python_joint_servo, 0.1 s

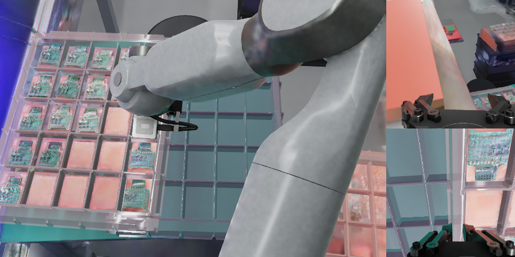R joints 54 68 -113 105 -11 -4 -43, 517 -105 56, 39 -4 -92, 9 100 0, 19. L joints 35 75 -7 -115 -135 26 33, 416 321 545, 77 -25 -59, -29 -96 2, 89. Camera 7 -195 902, 48 3 -87, 0 -100 -3
right.servo_j([0.944, 1.192, -1.976, 1.839, -0.184, -0.068, -0.758])
right.gripper.move(0.019)
left.servo_j([0.605, 1.302, -0.131, -2.008, -2.363, 0.449, 0.585])
left.gripper.move(0.089)

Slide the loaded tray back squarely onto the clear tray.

right.servo_j([0.963, 1.142, -1.980, 1.860, -0.192, -0.049, -0.719])
right.gripper.move(0.000)
